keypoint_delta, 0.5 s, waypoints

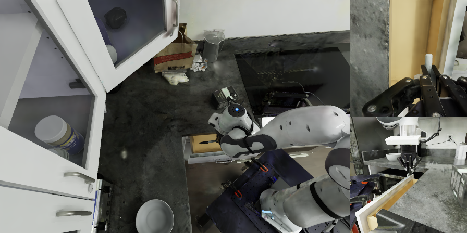R 247 1010 368, 0 100 -1, 16 -1 -99, 10. Camera 1031, 0 89 46, 100 0 0

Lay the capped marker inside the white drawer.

R517570498510500490488501511
